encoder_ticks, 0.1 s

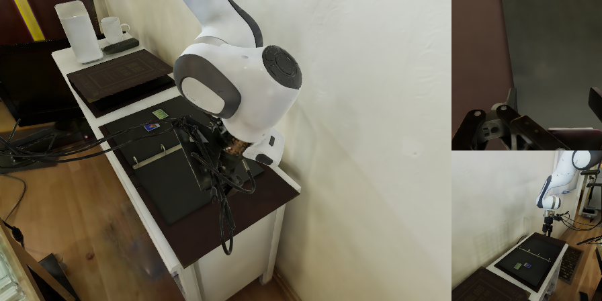R joints -8 50 -28 -107 49 122 -51, 457 -243 71, -9 42 -90, 29 88 38, 80. Camera 182 -589 570, 50 52 -69, 70 -72 -3
1959,2622,1731,836,2602,3436,1465,80

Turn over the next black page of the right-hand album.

2063,2560,1707,745,2578,3464,1579,80
